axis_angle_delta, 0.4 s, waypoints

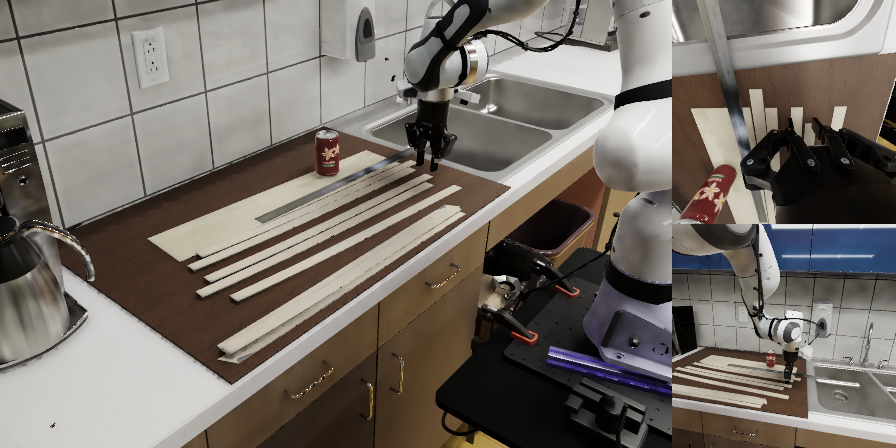R 573 -270 233, 2 2 -100, -99 10 -2, 38. Camera -171 959 881, 56 -67 -50, -77 -64 0

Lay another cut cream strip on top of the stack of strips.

position: 0.3 -0.7 -0.9; rotation: -0.81 0.52 0.29 1.8; gripper: 3.9
